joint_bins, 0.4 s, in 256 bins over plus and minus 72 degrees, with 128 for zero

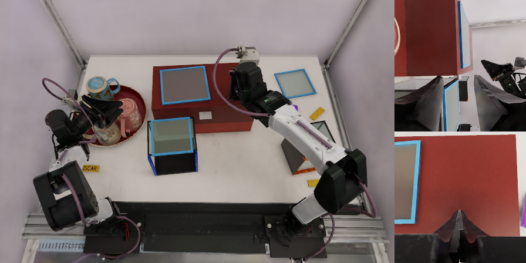R joints 33 88 79 -20 20 17, 408 -99 255, 87 16 -47, 13 -99 -9, 0. L joints 26 78 32 42 59 -78, 346 293 220, 82 -57 -10, -1 -19 98, 41. Camera -174 9 981, 49 2 -87, 1 -100 -1

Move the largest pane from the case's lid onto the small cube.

132 159 156 122 131 127 0 128 141 126 147 127 111 120
